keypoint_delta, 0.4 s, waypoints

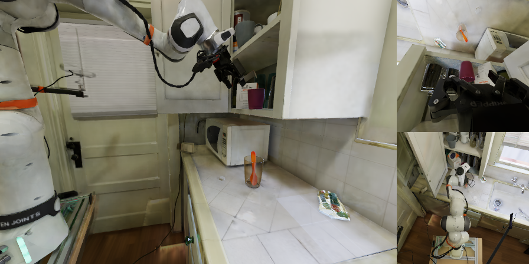R 164 -76 639, 59 77 25, -39 0 92, 87. Camera 384, 0 18 98, 100 1 0

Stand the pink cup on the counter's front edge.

R548482515500499497501501498
